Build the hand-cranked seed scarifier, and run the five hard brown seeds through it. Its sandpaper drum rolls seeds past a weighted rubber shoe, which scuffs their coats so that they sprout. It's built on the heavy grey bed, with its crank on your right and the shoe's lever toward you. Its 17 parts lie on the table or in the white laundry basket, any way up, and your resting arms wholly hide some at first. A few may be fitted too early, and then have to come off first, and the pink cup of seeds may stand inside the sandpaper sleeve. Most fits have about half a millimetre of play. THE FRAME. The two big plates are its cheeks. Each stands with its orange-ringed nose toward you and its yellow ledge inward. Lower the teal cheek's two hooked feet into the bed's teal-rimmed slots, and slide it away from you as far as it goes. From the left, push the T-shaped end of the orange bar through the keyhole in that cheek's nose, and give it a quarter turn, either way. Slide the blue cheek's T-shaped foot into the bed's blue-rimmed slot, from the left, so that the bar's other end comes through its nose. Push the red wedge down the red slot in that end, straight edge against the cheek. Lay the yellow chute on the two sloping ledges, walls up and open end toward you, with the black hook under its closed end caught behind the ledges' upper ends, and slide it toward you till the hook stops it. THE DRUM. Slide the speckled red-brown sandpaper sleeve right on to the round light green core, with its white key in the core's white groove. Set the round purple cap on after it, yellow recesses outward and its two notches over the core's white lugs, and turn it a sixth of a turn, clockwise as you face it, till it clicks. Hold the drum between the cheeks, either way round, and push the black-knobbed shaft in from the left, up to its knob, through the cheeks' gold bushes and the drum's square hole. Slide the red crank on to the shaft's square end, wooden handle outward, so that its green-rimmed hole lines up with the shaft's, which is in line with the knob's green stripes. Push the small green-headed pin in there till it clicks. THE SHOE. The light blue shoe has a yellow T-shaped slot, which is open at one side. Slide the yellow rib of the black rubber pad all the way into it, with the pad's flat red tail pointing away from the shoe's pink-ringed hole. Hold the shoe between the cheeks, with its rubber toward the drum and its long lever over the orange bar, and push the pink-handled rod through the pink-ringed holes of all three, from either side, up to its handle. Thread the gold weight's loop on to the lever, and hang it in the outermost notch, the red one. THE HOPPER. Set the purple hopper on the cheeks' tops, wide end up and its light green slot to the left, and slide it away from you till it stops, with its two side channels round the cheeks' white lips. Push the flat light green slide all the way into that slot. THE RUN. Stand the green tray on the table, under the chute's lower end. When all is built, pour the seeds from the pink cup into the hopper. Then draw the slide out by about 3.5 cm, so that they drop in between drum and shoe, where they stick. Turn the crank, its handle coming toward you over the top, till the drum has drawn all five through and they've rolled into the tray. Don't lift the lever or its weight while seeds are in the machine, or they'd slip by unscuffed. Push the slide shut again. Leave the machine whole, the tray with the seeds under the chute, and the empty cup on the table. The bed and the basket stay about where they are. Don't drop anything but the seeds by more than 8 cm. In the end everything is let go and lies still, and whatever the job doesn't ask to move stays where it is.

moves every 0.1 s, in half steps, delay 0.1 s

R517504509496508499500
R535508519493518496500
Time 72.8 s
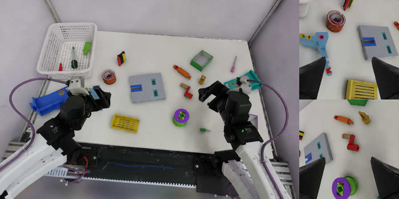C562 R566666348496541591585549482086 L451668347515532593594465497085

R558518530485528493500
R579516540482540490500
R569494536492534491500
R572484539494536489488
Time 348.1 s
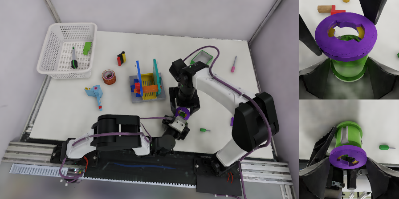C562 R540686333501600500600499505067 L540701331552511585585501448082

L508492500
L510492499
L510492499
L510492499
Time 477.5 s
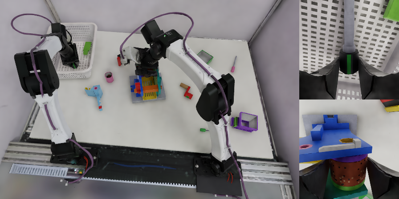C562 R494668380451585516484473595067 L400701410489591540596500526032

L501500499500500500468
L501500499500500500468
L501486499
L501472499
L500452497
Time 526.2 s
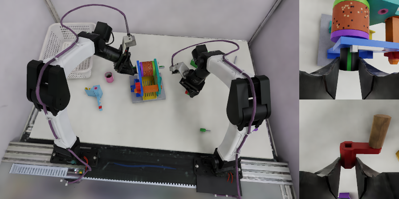C562 R553694364475597505547508588025 L485668375585553500519470406032

R497488506 L506494500504502493490
L507494499504502493490
R500506497 L507494499504502493490
R501506499 L507494499504502493490
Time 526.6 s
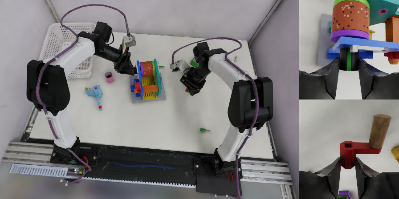C562 R553691365474596507546506589026 L485668375585553500519470406032

R501506499 L506494500504502493490
R501506499 L506494500504502493490
R501506499 L507494499504502493490
R501506499 L507494499504502493490
R501506499 L507494499504502493490
R500506497 L504494499504500493490
R500506497 L504494499504502493490
R516510479499504499490 L504494499504502493490
R531516461499508499490 L507494499503502494490
R542524442499512499490 L507494499504502493490
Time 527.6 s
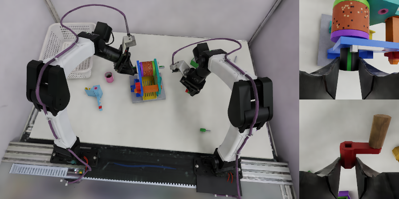C562 R554694361475597504546508588025 L485668375585553501519471406032

R549520444503514497490 L507494499503502494490
R536526471507512499490 L504494499503502494490
R520536492507508499490 L507494499504502493490
R510536510507506499490 L504494499504502493490
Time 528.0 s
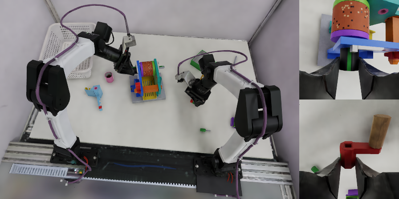C562 R559698352475597504550509586025 L485668375585553501519471406032

R508532514507504499490 L507494499504502493490
R508528514504504499490 L506494497503502494490
R508530511 L507494499503502494490
R508524509 L506494500504502493490
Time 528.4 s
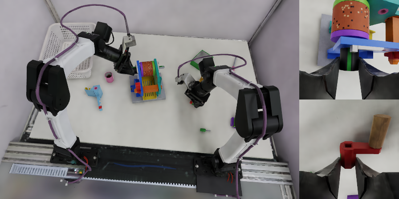C562 R559701354475597507550507586025 L485668375585553501519471406032

R510522504 L504494499504500493490
R510516502497504497520 L504494499504502493490
R510514502497504497520 L507494499503502494490
R510514499497504497519 L507494499503502494490
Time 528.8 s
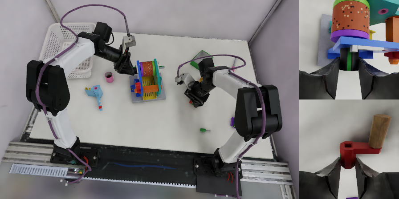C562 R559702354475596508550506586043 L485668375585553501519471406032

R510516499497506497500 L507494499503502494490
R510514499497504497500 L504494499503502494490
R507510499 L504494499503500494490
R506504500 L504494499503502494490
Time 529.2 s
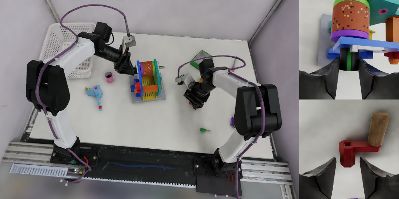C562 R560704354475597507551507586044 L485668375585553501519471406032

R507488499 L504494499503502494490
R510476499 L504494499503502494490
R513460496 L504494499503502494490
R513444496 L506494500503502494490
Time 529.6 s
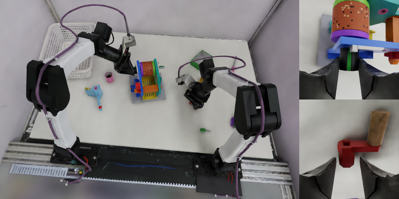C562 R561704354476597506552508585044 L485668375585553501519471406032

R511434500 L507494499503502494490
R510426504506498500500 L507494499503502494490
R507440504506498500500 L506494500503502494490
R504456501 L504494499503500494490
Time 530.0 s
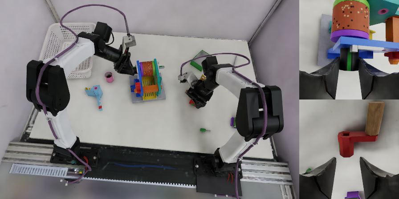C562 R563698354476597506553508584044 L485668375585553501519471406032

R501470499 L504494499503500494490
R499474501506496500500 L504494499503502494490
R500472506506496500500 L504494499503502494490
R500472506507496501500 L506494500503502494490
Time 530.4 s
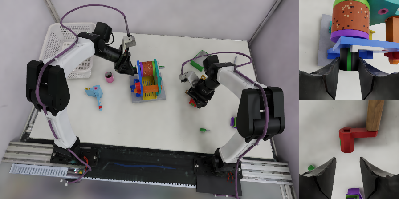C562 R563697353476597505553509584044 L485668375585553501519471406032

R499474507506496500500 L506494500503502494490
R499482507506498500500 L506494500503502494490
R499492504 L506494500503502494490
L506494500503502494490
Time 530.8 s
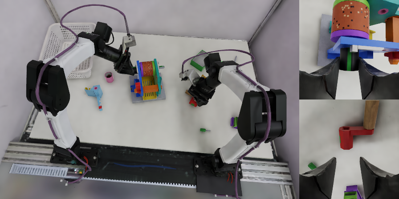C562 R563694354476597508552506585044 L485668375585553501519471406032

L504494499503502494490
L504494499503502494490
L506494500503502494490
R493490513493498493523 L507494499503502494490
R486478525487498484523 L507494499503502494490
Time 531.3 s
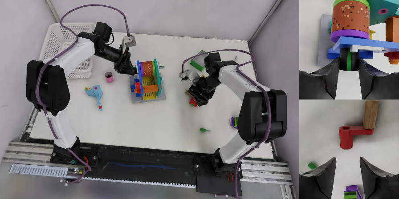C562 R563693354476597508552506585051 L485668375585553501519471406032

R474466539480496474534 L506494500503502494490
R464470538472496466519 L504494499503500494490
R474498514471500467513 L504494499503502494490
R489520491472504471500 L504494499503502494490
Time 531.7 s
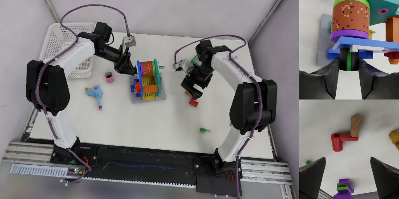C562 R556686366487599504547503588085 L485668375585553501519471406032

R503534475475508477500 L504494499503502494490
R507528479482508484500 L506494500503502494490
R503524489489508489500 L507494499503502494490
R500524492493506493500 L506494500503502494490
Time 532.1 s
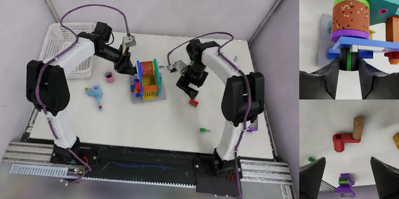C562 R557689363495600496549506587085 L485668375585553501519471406032

R497528491493504496500 L504494499503502494490
R497534491493504496500 L504494499503500494490
R497540491493504496500 L506494500503502494490
R496538490493504496500 L506494500503502494490
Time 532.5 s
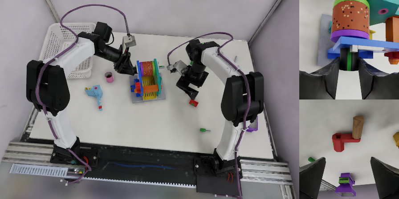C562 R557689363496600496549506587085 L485668375585553501519471406032

R497536489493504496500 L504494499503502494490
R497530489494504497500 L506494500503502494490
R497528489493504499500 L506494500503502494490
R497528489492504497500 L506494500503502494490
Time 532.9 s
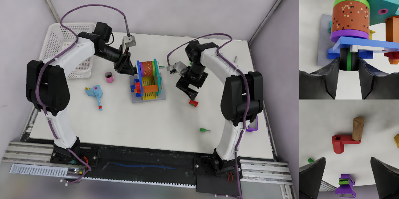C562 R557691363496600496549506587085 L485668375585553501519471406032

R497526489492504497500 L504494499503502494490
R499524490494504497500 L506494500503502494490
R499516493 L507494499503502494490
R500506497 L507494499503502494490
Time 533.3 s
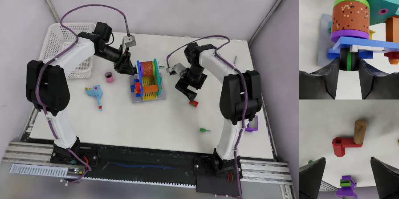C562 R557694362497600493551508586085 L485668375585553501519471406032

L504494499503502494490
L504494499503500494490
L504494499503502494490
L506494500503502494490
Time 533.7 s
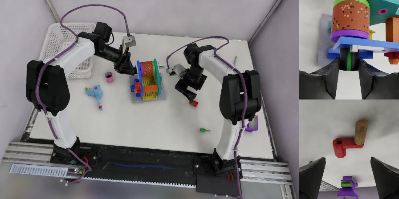C562 R557694362497600494551507586085 L485668375585553501519471406032

R500512500499498501500 L504494499503502494490
R500526500 L504494499503502494490
R499526499 L506494500503502494490
R499532496497500503500 L507494499503502494490
R497528500 L507494499503502494490
R496524501 L504494499503502494490
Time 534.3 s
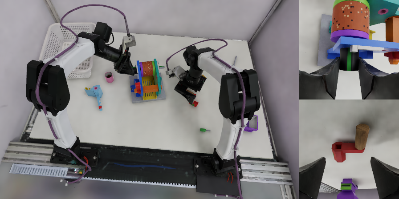C562 R557698362497600493551508586085 L485668375585553501519471406032

R494524500 L504494499503502494490
R496522499 L504494499503502494490
R496520499 L507494499503502494490
R494520497 L504494499503502494490
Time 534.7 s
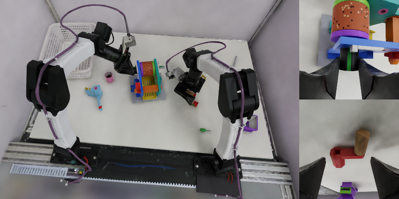C562 R557701362497600493551507586085 L485668375585553501519471406032

R494520497 L504494499503502494490
R494516497 L504494499503502494490
R494510497 L507494499503502494490
R493506499 L507494499503502494490
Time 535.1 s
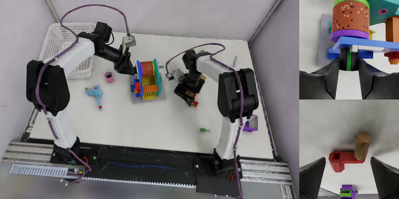C562 R557703362497600493551507586085 L485668375585553501519471406032

R494504497 L504494499503502494490
R496504496 L504494499503500494490
R496504496 L504494499503502494490
R496504496 L504494499503502494490
R496502496 L504494499503502494490
R496502496 L506494500503502494490
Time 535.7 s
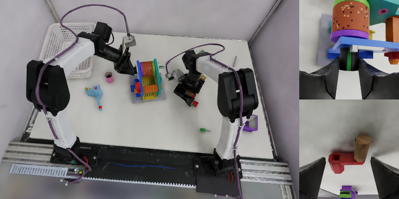C562 R557704362497600493551508586085 L485668375585553501519471406032

L507494499503502494490
L507494499503502494490
L504494499503502494490
L504494499503502494490
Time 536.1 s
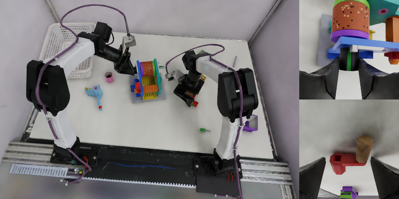C562 R556704361496600492551509585085 L485668375585553501519471406032

L504494499503502494490
R501498501500498500460 L506494500503502494490
R501498501500498500460 L506494500503502494490
R501498501500498500460 L504494499503502494490
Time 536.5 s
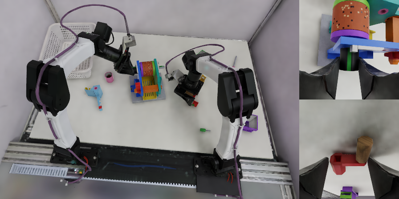C562 R556704361496600493551509585064 L485668375585553501519471406032

R501498501500498500460 L504494499503502494490
R500498500500498500460 L506494500503502494490
R500498500500500500460 L507494499503502494490
R500486500 L507494499503502494490
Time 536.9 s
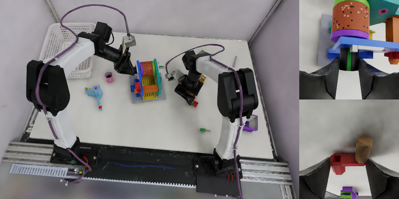C562 R556704361496600493551509585064 L485668375585553501519471406032

R501474499 L504494499503502494490
R501454499 L504494499503502494490
R500434500 L504494499503502494490
R499426504 L506494500503502494490
R500426503 L504494499503502494490
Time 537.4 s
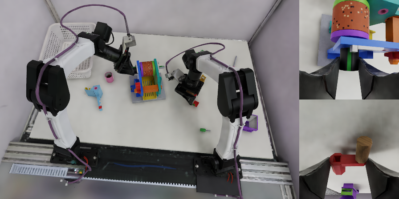C562 R556700361496599490551510585064 L485668375585553501519471406032

R501440499 L504494499503502494490
R501452499 L507494499503502494490
R500462500 L507494499503502494490
R500466503507500501490 L507494499503502494490
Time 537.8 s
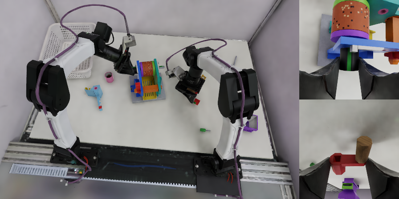C562 R557697360496599489551511585064 L485668375585553501519471406032

R499468507507500501490 L504494499503500494490
R499468507507500501490 L504494499503502494490
R499470507507500501490 L504494499503502494490
R500480506506500500490 L504494499503502494490
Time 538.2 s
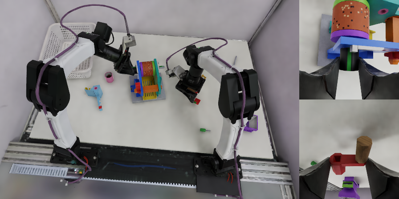C562 R556694361496600491551510585064 L485668375585553501519471406032

R501492501 L504494499503502494490
L504494499503502494490
R500506500 L504494499503502494490
R500506500 L507494499503502494490
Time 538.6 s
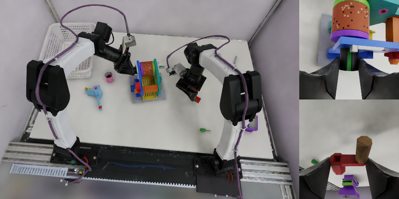C562 R556692361496600493551508585064 L485668375585553501519471406032

R501506501 L507494499503502494490
R501506501 L507494499503502494490
R501506501 L504494499503502494490
R501506501 L504494499503500494490
R501504501 L504494499503502494490
R501504501 L506494500503502494490
R501504501 L504494499503502494490
R501502501501510504490 L504494499503502494490
R503498503506518509490 L504494499503502494490
R499496504507530516490 L507494499503502494490
R494492506511540523490 L507494499503502494490
R494488506512548530490 L507494499503502494490
R491480506515552533490 L504494499503502494490
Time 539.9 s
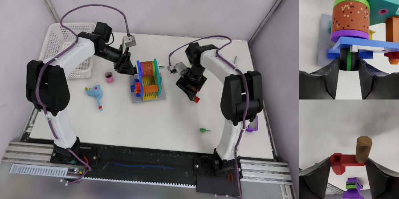C562 R556693361490599495562510578064 L485668375585553501519471406032

R486472511517554537490 L504494499503500494490
R481472515515554538490 L504494499503500494490
R480472517515552538490 L504494499503502494490
R481474518514552540490 L504494499503502494490
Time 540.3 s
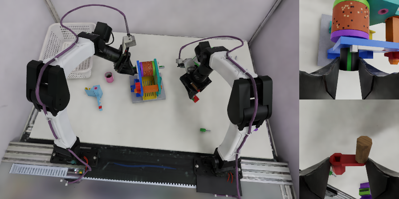C562 R556690362478597505577515562064 L485668375585553501519471406032

R481472518515552541490 L504494499503502494490
R480466522515552541490 L507494499503502494490
R480464525517552543490 L506494500503502494490
R479462530517550543490 L506494500503502494490
